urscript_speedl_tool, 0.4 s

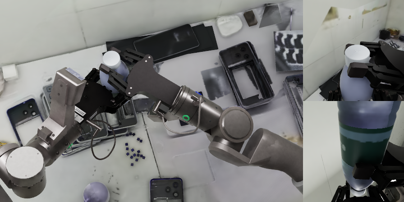R -75 693 364, -86 -29 42, -44 1 -90, 31. L -70 772 366, 57 26 78, 81 -1 -59, 55. Camera 1061, 0 93 38, 100 0 0

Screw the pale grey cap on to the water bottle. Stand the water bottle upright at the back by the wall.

speedl(in_tool([-0.031, 0.001, 0.011, -0.03, -0.02, 0.02]), a=5) # right
rq_move(255) # right
speedl(in_tool([0.008, -0.002, -0.005, -0.01, 0.00, 0.03]), a=5) # left
rq_move(203) # left
